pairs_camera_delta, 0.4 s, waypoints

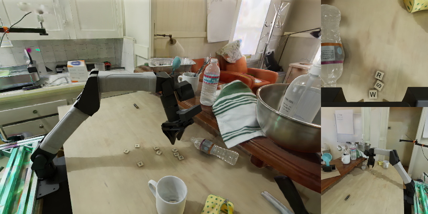R 60 134 667, 34 93 13, -71 35 -61, 34. Camera 488, 3 -88 -47

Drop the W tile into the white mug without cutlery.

position x=-5 y=+17 z=+14 rotation rx=-1.2 ry=-1.2 rz=+1.9 grip=+1
